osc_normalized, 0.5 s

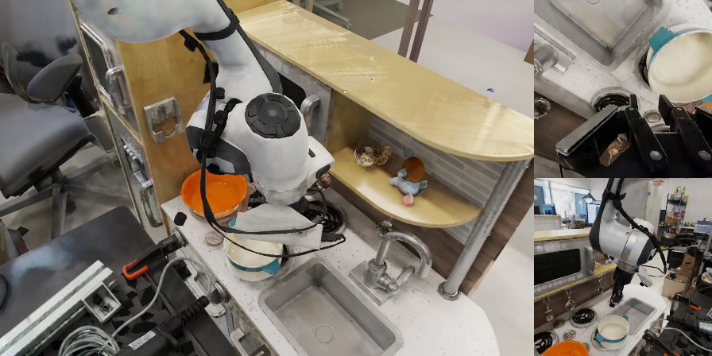R 560 74 144, 24 17 -95, -67 74 -4, 32. Camera 211 -333 777, 43 58 -69, 81 -59 0

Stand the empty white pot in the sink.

[-0.006, -0.003, 0.000, 0.000, 0.001, 0.000, 0.26]
